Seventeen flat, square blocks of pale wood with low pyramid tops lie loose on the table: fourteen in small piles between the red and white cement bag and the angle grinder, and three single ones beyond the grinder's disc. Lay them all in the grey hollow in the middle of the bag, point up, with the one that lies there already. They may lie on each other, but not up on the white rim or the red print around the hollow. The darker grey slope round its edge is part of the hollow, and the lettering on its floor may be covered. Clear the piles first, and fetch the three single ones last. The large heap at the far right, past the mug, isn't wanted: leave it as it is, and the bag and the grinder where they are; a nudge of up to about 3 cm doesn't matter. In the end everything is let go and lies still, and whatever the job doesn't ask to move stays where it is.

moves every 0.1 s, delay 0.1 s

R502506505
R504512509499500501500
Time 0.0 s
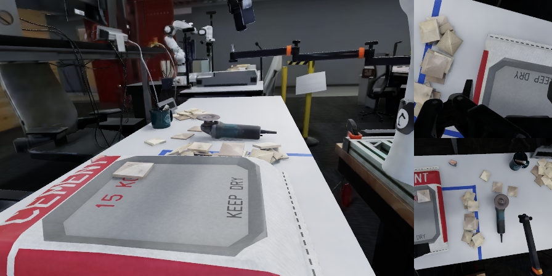C518 R520486382521598499503498400089e618392351

R508527522498499502500
R512541535497498503500
R517555548496496504500
R521565554495495505500
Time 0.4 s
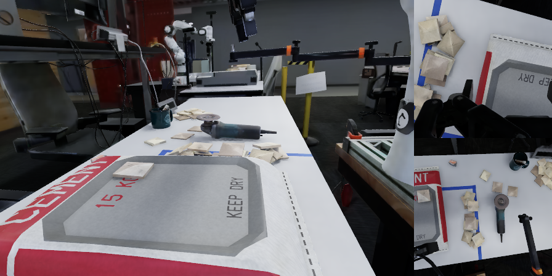C518 R522492387520598497503496400089e618392352

R522570557494494505500
R523572557494494506500
R522572557493494506500
R522572558493493506500
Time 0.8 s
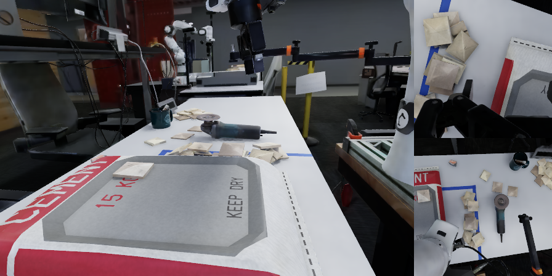C518 R529512403514599491508490401089e612391356

R521572558493493505500
R520573558493494505500
R518570556494495505500
R516567557495495504500
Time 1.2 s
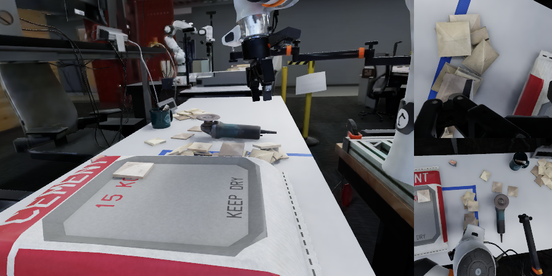C518 R537532417508598483514482403089e597392365

R513557552497496502500
R511550547499496501500
R507538537500497500500
R503528528
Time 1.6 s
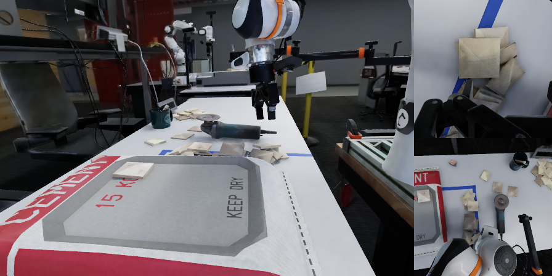C518 R542548430505598479518479404089e578396373

R498517519
R495508513
R494503509
R494501507
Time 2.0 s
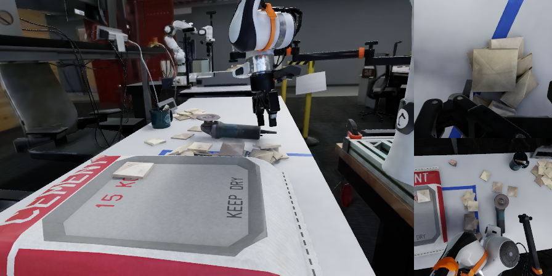C518 R544554434507598479519478404089e570400377

R494500506
R495501506
R496501505
R498501504
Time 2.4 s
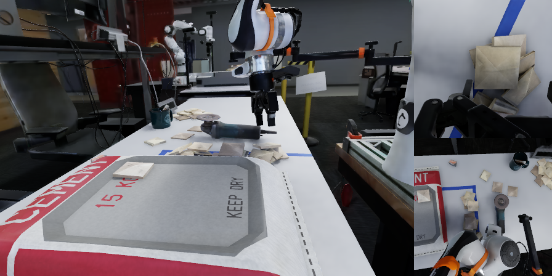C518 R543553435506598479519479404089e570400378

R499501502
hold
hold
hold
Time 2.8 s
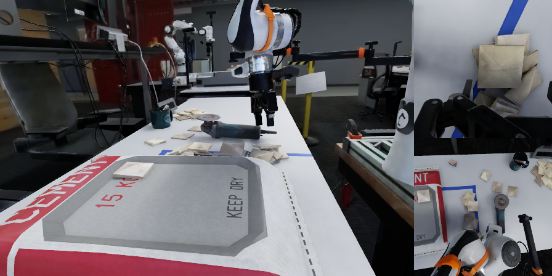C518 R542554436505598480519479404089e570401378

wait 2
R501507499
R501513498499500501500
R502528496
R504540494499499502500
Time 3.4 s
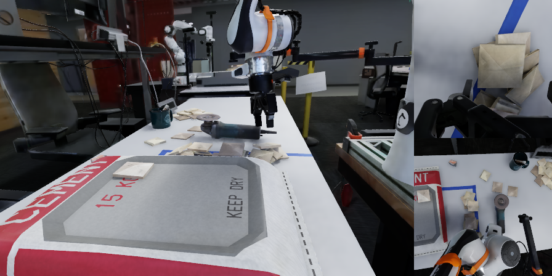C518 R542555435504598479519479404089e568402379

R505544494
R506543494
R504533497
R501523499
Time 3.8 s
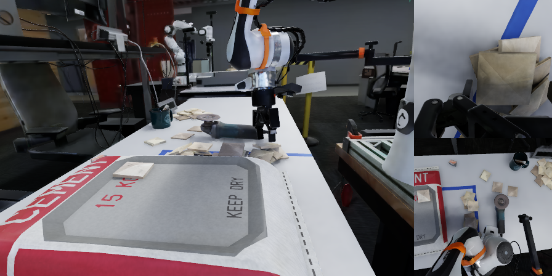C518 R543567433503598479520478404089e562407384

R499511502
R498504503
R498500503
R498498502
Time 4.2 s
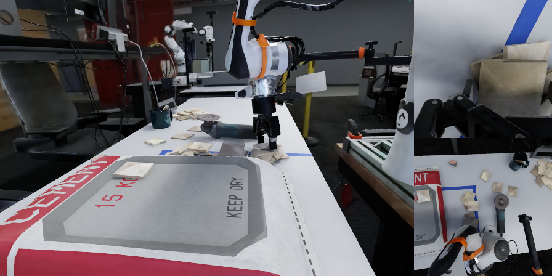C518 R544572432504598478520478405089e559410386

R499498501
hold
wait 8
R499498499500500500460
R499497499500500500460
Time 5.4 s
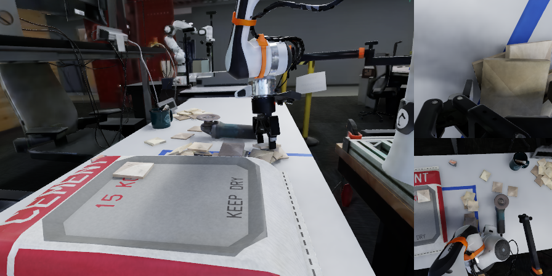C518 R544571433503598479521478405087e559410386

R500497499500500500462
R500498499500500500471
R500494498500500500479
R501491496499500499480
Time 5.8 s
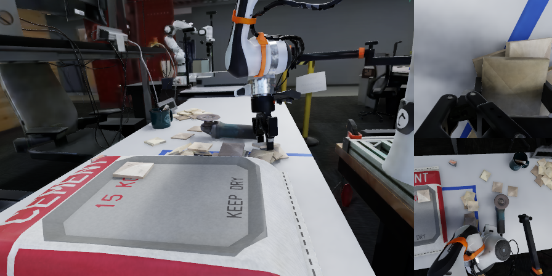C518 R543571433503598479521479404068e560409386

R495479490500501499480
R489469482
R477460467500502498490
R466455453500504498490
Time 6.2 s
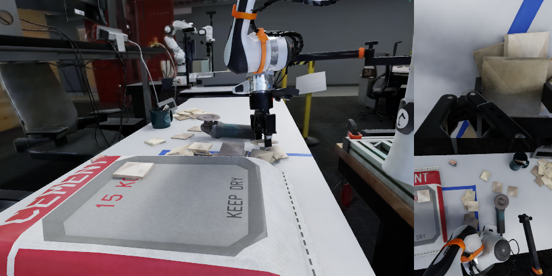C518 R540567433502598480521480404068e562407383

R456456440501505498490
R451460432502506498490
R450467429502507497490
R450472429503508497490
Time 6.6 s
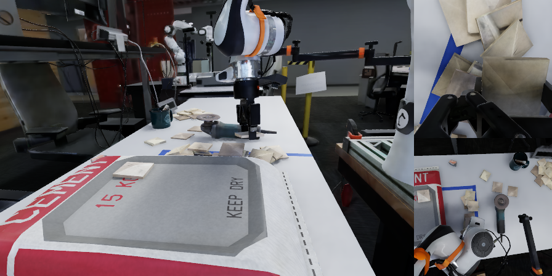C518 R525555418501598483517483403068e568400372

R449478431504509497490
R449482433504509497490
R448487435505509497490
R446490437506509497490
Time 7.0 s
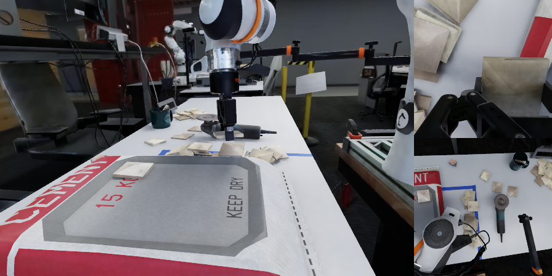C518 R507548397501599485510485402068e571396364

R443493440507509497490
R440496441507510497490
R438500442507510496490
R437505443507509496490
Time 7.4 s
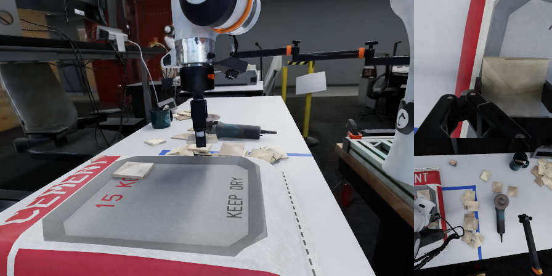C518 R491544376500599489502489401068e569397358

R437511443507509495490
R437514442507509494490
R436519442507508493490
R435521443507508494490
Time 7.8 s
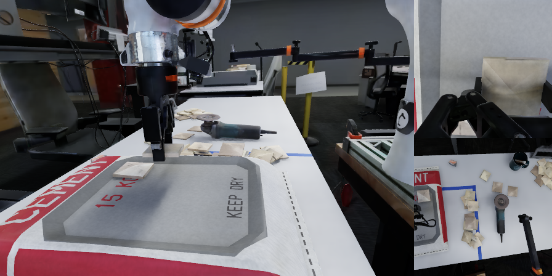C518 R473543357499600493495493400068e561400351

R438526447507507494490
R442530452507506494490
R452535463507505494490
R460538471506504495490
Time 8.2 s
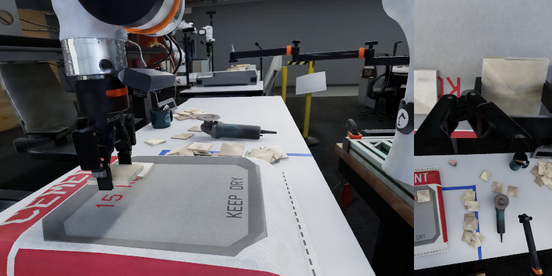C518 R456546339500600496489496401068e550409343

R473536484505503495490
R483533493505502496490
R491524499504502496490
R495515501504502496490
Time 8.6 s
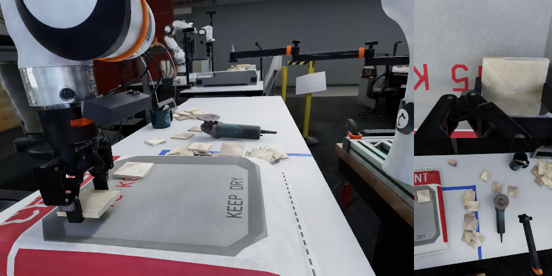C518 R448554333501600498487498401068e542417339

R497509501504502497490
R499507502503501497490
R501506502503501497490
R502507502503501496490
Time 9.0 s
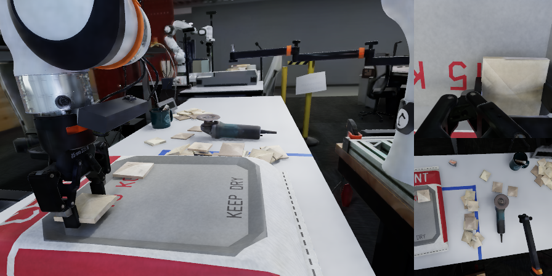C518 R447556332501600498487498401068e540419339

R501507502503501497490
R500506502503501498490
R499504501
hold
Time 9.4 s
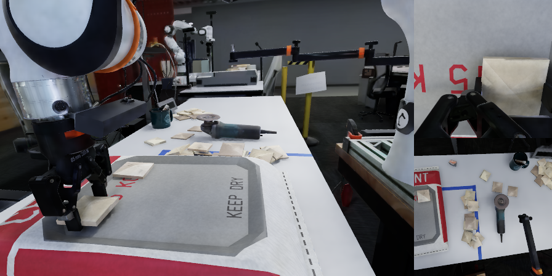C518 R447557333504600500486501401068e539420338

hold
R500498501
R501498501
R501499501
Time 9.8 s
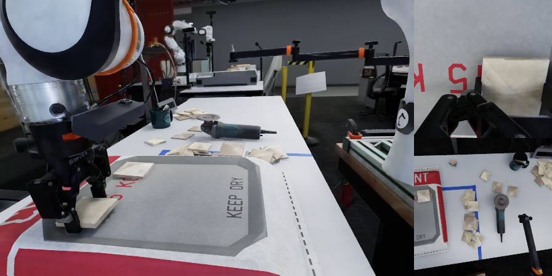C518 R447558333504600501486502401068e539421338

R502499501
hold
R502499500
R502499500
R502499500
R502499500500500500521
R502499500500500500521
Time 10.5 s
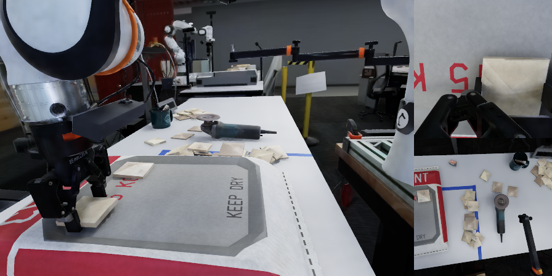C518 R447558333504600502485502401068e539421338

R503492504500500500521
R505486508500500500513
R513480527500500500505
R521475544499501501500
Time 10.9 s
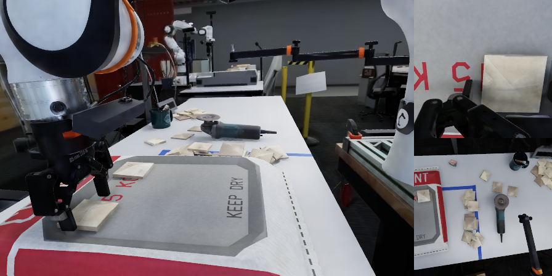C518 R447557334504600502485503401089e539420338

R530476564
R536478577498501501500
R539482584498501502500
R540486584498501504500
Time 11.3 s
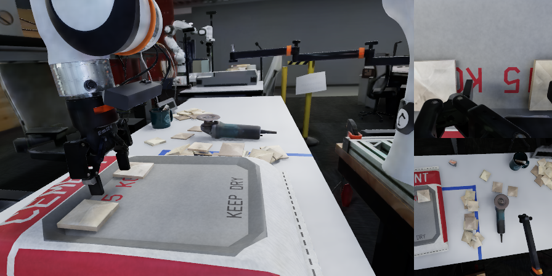C518 R453551353505600502482503402088e544414344

R539491582499501505500
R538494580499502505500
R537496579499502506500
R535497580499502506500
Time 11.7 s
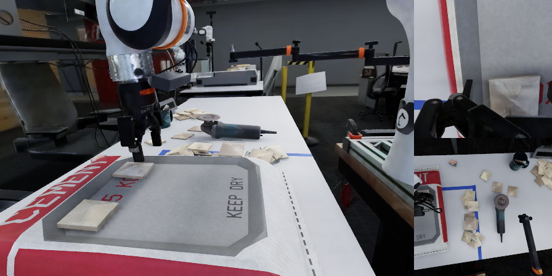C518 R464549379505600502477503403088e549409354

R534498580499502506500
R533499580498502506500
R531500580498502506500
R529502580498502506500
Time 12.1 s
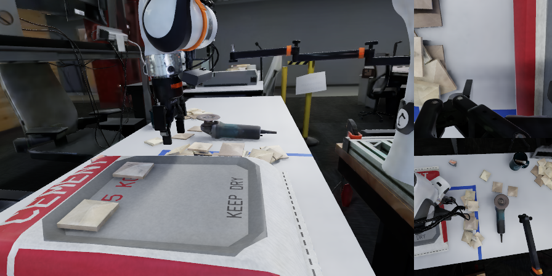C518 R476549405503600502473502404088e552407363

R527503576499502506500
R524505573500501506500
R517507563500501506500
R511510555500500505500
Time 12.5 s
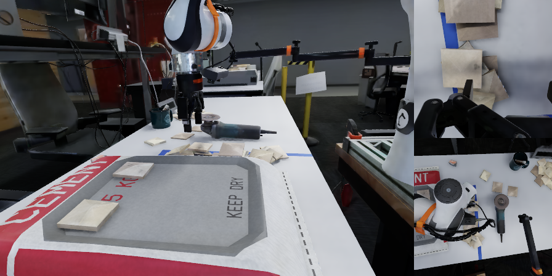C518 R487549428501600500470500405088e555407371

R503511542501500504500
R497512531501499504500
R492510519501499504500
R490508512501498504500
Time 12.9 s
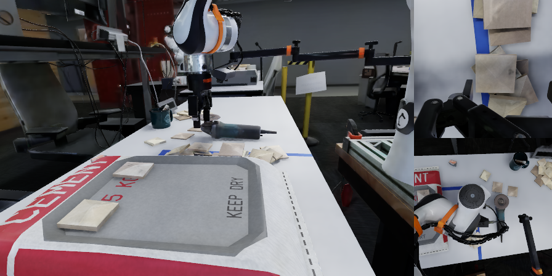C518 R492550439500600500468500405088e555408376

R489506508501498504500
R489505507500499504500
R489505507500499504500
R490505507500499504500
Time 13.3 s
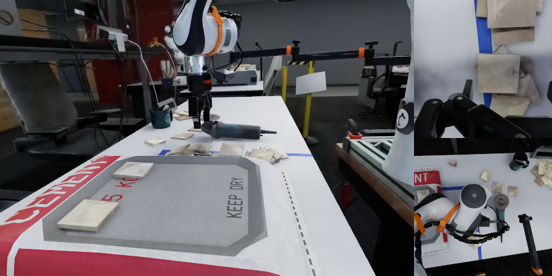C518 R491551440499600500469500405088e554409376

R492505507501499503500
R495504505
R497503502
hold
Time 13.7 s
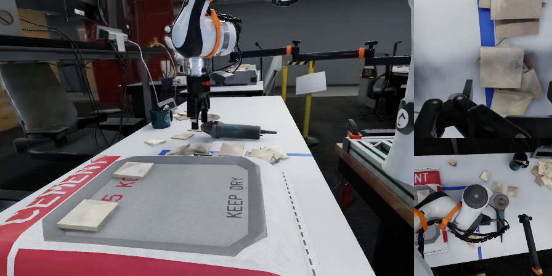C518 R489552442497600501470500405088e553410378

hold
R500498499
R501498500
R501498499
R501498499
R501498499
R501498499
R501498499
R501498499
R501505499500500501500
R502512500500500502500
R501527500501500506500
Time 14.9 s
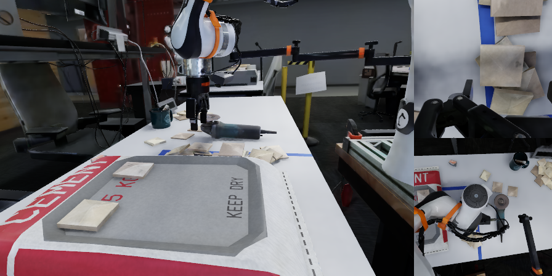C518 R488553442496600501470499405088e552411378

R502541500502500509500
R503548500502500507500
R504548501502500504500
R502537501
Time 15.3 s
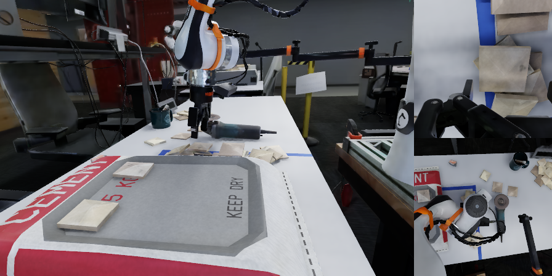C518 R488561442488599502469498405088e551414382

R499527501
R496516501
R495508502
R495505502
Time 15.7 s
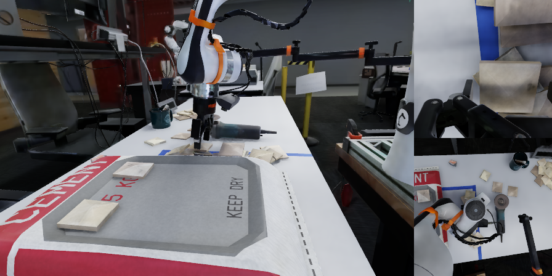C518 R490569442488599503469499405088e548418385

R496504502
R497505502
R498505501
R498505501
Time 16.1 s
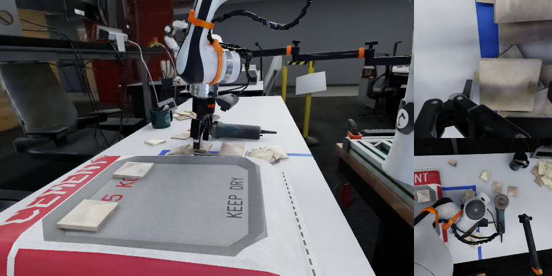C518 R489569442487599503469499405088e548418385

R499504501
R499503501
hold
hold
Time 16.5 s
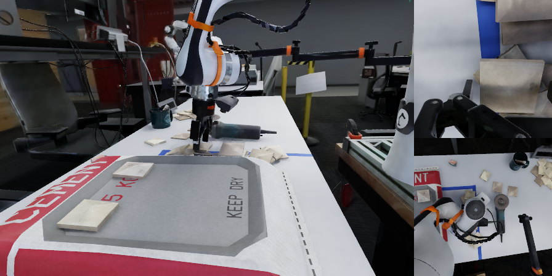C518 R489570442487599503469499405088e548419386

hold
hold
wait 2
R500499499500500500460
R500499499500500500460
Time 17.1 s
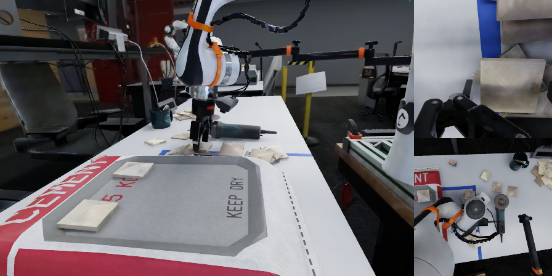C518 R488570442487599503469499405087e547419386

R501499499500500500462
R501499500500500500471
R501499500500500500480
R501499499500500500480
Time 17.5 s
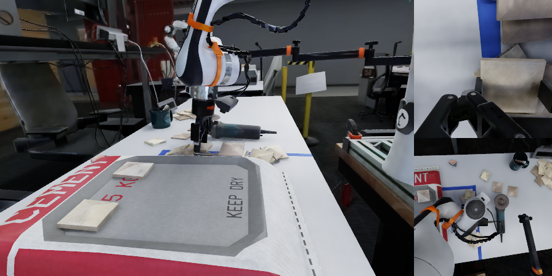C518 R488570442487599503469499405068e548419386

R501499499500500500480
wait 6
R500493499
R500487498
R499474491
R499463482
R496454462499499498490
R495449443499499497490
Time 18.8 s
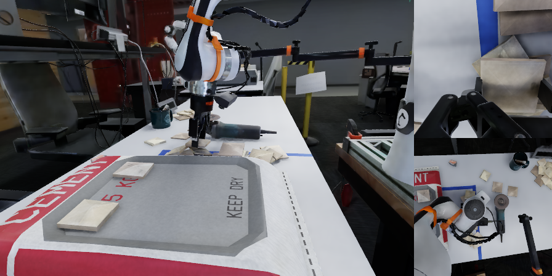C518 R486565441485599504470500405068e549416383

R493452424498498496490
R493457413498498496490
R495467408499498496490
R496474408499498495490
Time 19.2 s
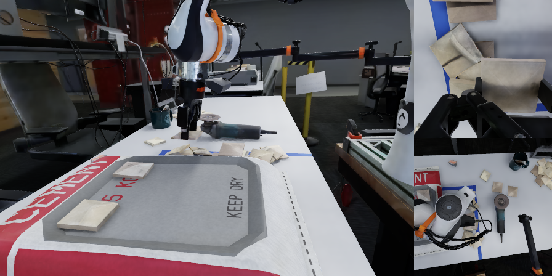C518 R480552421485599503474499403068e555407371

R497481409499498495490
R496485411500498495490
R495490413500498495490
R494493415500498495490
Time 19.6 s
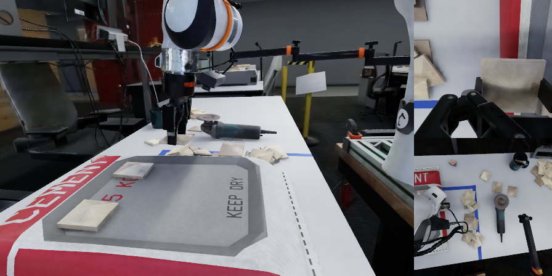C518 R475547393486599502478499402068e559402360

R493497415501498495490
R491500416501498496490
R490504415501499496490
R488508415501499496490
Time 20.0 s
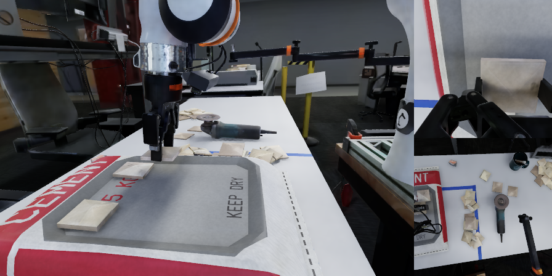C518 R471546366488599501483499402068e560401352

R487513422502499496490
R484519428502499495490
R484525443503500495490
R484530455503501496490
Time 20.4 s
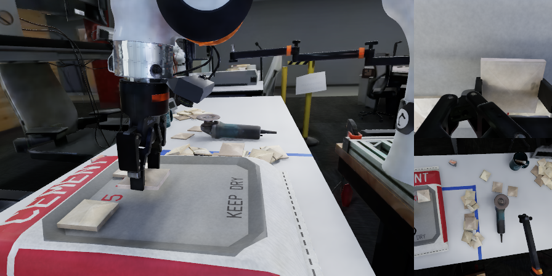C518 R469547340488599499486497401068e559402345

R487530474503502496490
R489528486503502497490
R491520496503502498490
R492513500503502499490
